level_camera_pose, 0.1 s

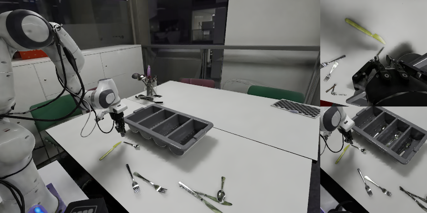R -257 558 850, 13 99 1, -4 -1 100, 33. Camera 639, -3 42 91, 100 6 0
R436639463513599501496499600033

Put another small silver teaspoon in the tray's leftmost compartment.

R437646464513599501494499600043
